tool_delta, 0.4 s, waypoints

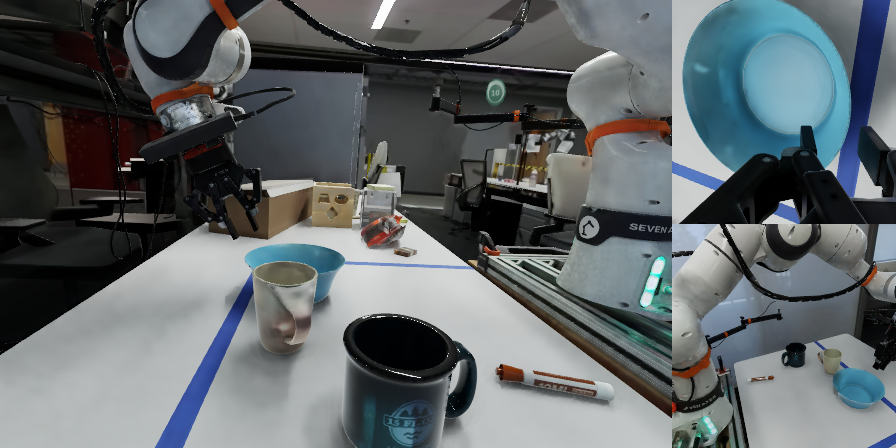R -154 141 560, 43 90 3, -90 43 -10, 36. Camera 258, 1 22 98, 100 -6 0

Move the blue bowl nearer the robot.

R500517560501501505500
